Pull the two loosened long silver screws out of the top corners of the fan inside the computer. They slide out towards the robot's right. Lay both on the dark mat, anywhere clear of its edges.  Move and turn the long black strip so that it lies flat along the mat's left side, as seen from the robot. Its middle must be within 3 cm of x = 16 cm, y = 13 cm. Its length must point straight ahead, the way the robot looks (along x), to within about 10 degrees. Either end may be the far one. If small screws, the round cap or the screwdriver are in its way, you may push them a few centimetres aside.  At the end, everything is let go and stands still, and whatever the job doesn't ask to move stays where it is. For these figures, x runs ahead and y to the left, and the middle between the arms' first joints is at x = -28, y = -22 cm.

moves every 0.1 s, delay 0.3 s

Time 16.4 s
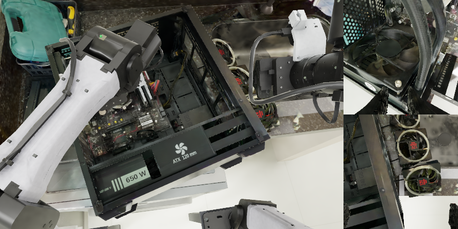C568 R560606312493587549599500514094 L460631319451581532535552422021

L500498501
L500498500
L501498500
L501497500
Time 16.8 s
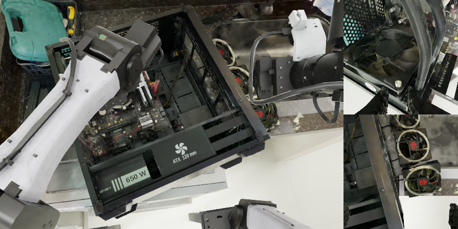C568 R560606312493587549599500514094 L460631319451581532535552422021

L500497500
hold
hold
hold
L495505500
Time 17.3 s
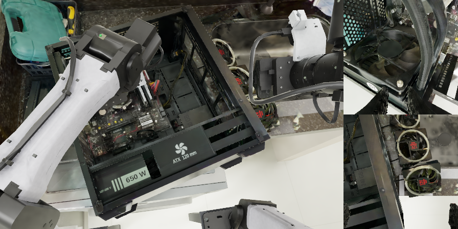C568 R560606312493587549599500514094 L461630319452581533535552422021

L491510501499499500500
L488514502
L487517503
L490515504
L494511505503500498500
L496507504503500498500
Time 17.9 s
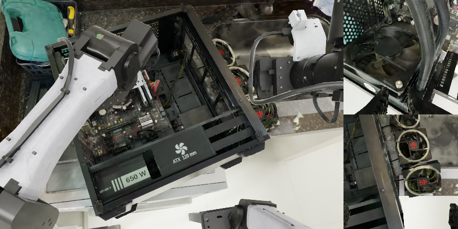C568 R560606312493587549599500514094 L457633319450581529535550421021

L497504503503500498500
L498502502503500498500
L498502501503500498500
L498501500502500498495
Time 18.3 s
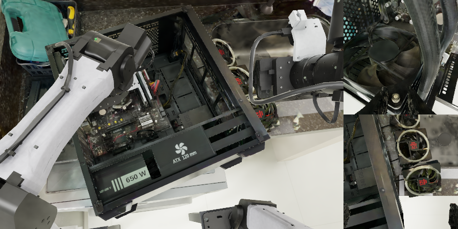C568 R560606312493587549599500514094 L456636320450581529535550421021

L498500500502500498495
L498500499502500498495
L499500499503500498495
L499499499502500498495
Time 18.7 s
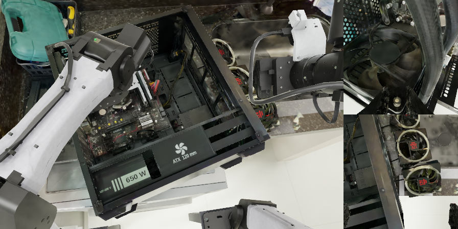C568 R560606312493587549599500514094 L456637320450581529535550421017

L500496500502500498495
L500496500502500499495
L500498499501500499495
L500499499500500500495
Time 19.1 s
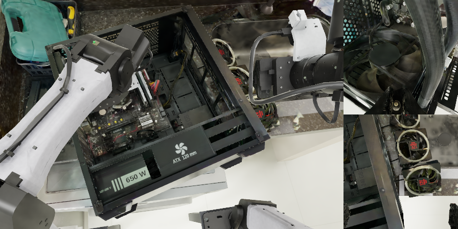C568 R560606312493587549599500514094 L456637321451581531535551422010

L500499499500500500495
L500499499500500500495
L500499500500500500508
L504499501501501500500
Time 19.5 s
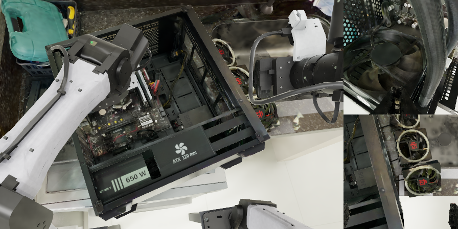C568 R560606312493587549599500514094 L456637321452582531536551422006

L507499503501501499500
L514499506502502498500
L518499509503502497500
L525499512504503496500
L530499514505503496500
L530499514505503495500
L534499516505503495500
L531500515505502496500
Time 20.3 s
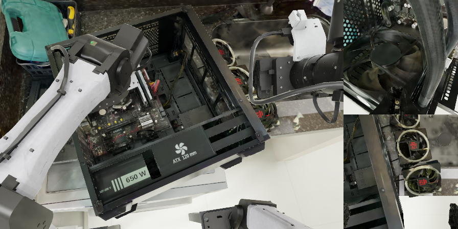C568 R560606312493587549599500514094 L456637321452582532536551422006

L523502514503500498500
L516504511
L514507510
L514510509
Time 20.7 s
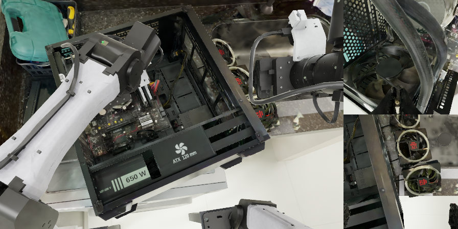C568 R560606312493587549599500514094 L464635323457582538535554423006

L515510508
L513510506
L509510504
L505510502497499502500
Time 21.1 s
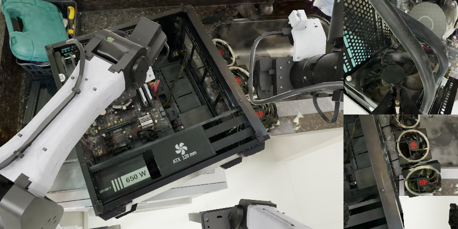C568 R560606312493587549599500514094 L467634326459582540536555425006

L504510501497499502500
L504510501497499502500
L504510501497499502500
L504509501498499502500
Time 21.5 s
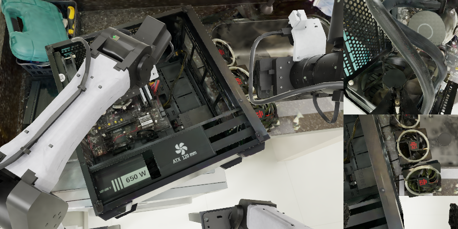C568 R560606312493587549599500514094 L468634327459582540536555425007

L502506500
hold
hold
L499499500
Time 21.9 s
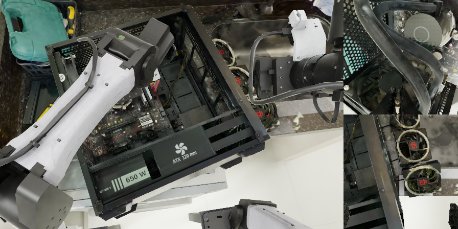C568 R560606312493587549599500514094 L470637327458582538536554424007

hold
hold
hold
hold
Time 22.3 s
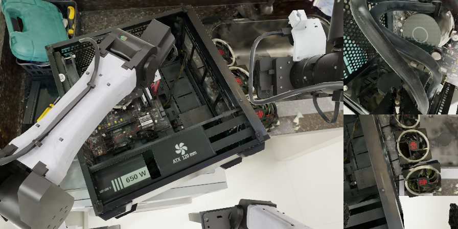C568 R560606312493587549599500514094 L470637327457582538536554424007

L497488496501499499500
L494476492503498499500
L486458484506495497500
L479444478509493496500
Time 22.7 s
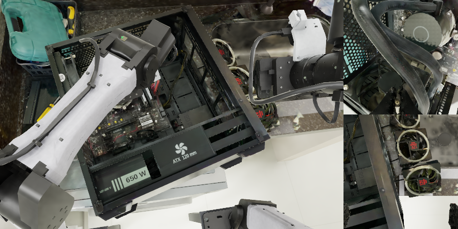C568 R560606312493587549599500514094 L469637327457582538536554424007

L468445474509492493500
L460452473509492490500
L454466474506492489500
L466485479502495491500
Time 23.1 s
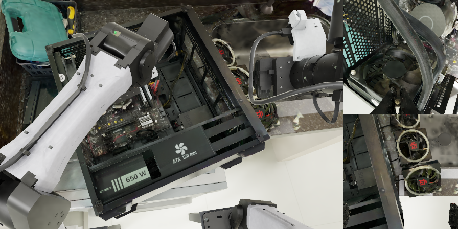C568 R560606312493587549599500514094 L467626323457581540540557428007

L471498481499498490500
L471506483497500488500
L465505481498500485500
L473498488502500487500
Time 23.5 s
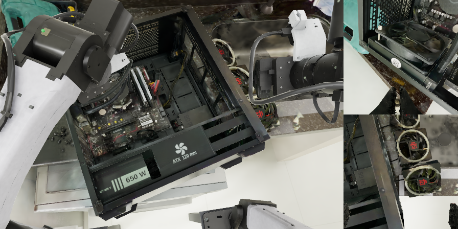C568 R560606312493587549599500514094 L453616318459580543551559438007

L478496491505502486500
L478499493505503485500
L471502491505502483500
L478500494506502486500
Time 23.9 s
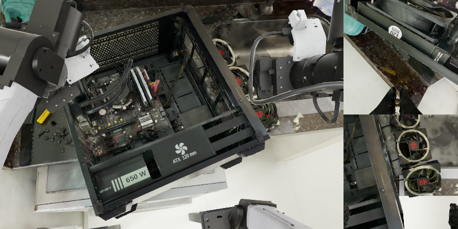C568 R560606312493587549599500514094 L440617311464586536561551439007

L483503496506504486500
L482508496505504486500
L474513494504503484500
L482508497505503487500
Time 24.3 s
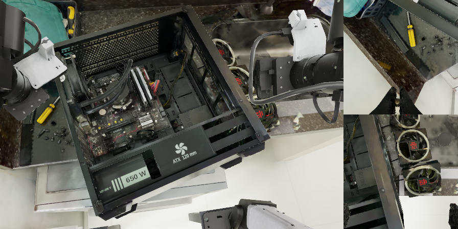C568 R560606312493587549599500514094 L428618306470589533569545443007

L489514499504505488500
L492521500503506489500
L487530497500504488500
L489522500502503491500
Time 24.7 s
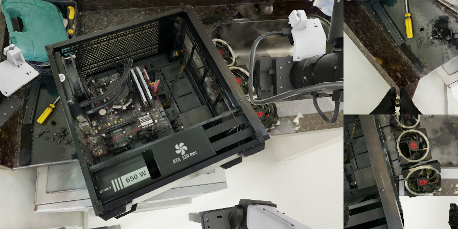C568 R560606312493587549599500514094 L418623302478593529577535446007

L496527505501504492500
L500537506499504493500
L499547504496503493500
L498538505497503494500
